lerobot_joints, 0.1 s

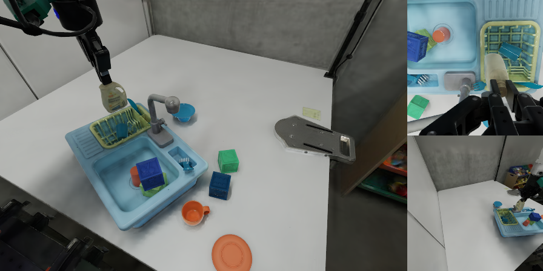R joints -7 4 11 -135 -4 138 33, 505 31 299, -1 -3 -100, 43 90 -3, 15. Camera 201 -360 557, 64 27 -72, 41 -91 2
{"j1.pos": -7.0, "j2.pos": 3.7, "j3.pos": 11.1, "j4.pos": -134.8, "j5.pos": -3.8, "j6.pos": 138.2, "j7.pos": 33.5, "grip.pos": 17}

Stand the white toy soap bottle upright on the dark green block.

{"j1.pos": -9.6, "j2.pos": 5.2, "j3.pos": 9.9, "j4.pos": -123.7, "j5.pos": -1.3, "j6.pos": 128.8, "j7.pos": 26.6, "grip.pos": 0}
